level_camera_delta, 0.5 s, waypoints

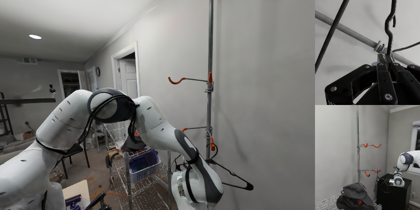R 230 451 596, 41 2 91, -43 -88 20, 7. Camera 444, -1 15 99, 100 4 0

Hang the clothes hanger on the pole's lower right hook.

R506516505499499500494
